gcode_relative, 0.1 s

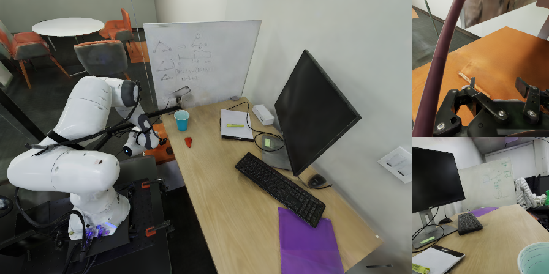R 265 567 -160, 61 64 -47, 73 -69 1, 81. Camera 250 -332 800, 26 62 -74, 94 -32 7

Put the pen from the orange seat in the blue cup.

G91 G1 X0.0 Y0.0 Z0.0 A0.0 B0.0 C0.0 S81.7
